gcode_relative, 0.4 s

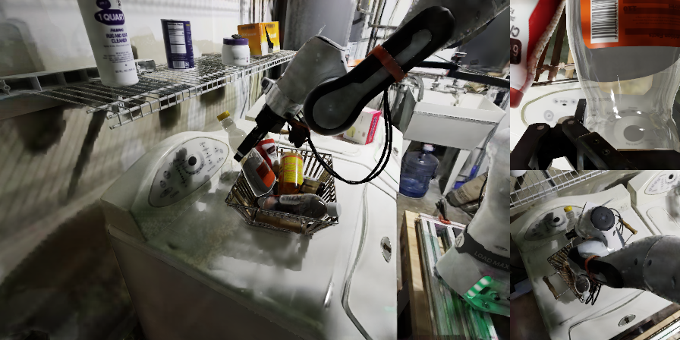R 628 64 136, 53 7 -85, -8 100 4, 68. Camera 351 608 456, 34 -78 -52, -90 -42 5

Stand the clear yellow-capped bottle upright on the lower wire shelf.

G91 G1 X0.4 Y-0.2 Z53.6 A0.0 B0.0 C0.0 S27.8
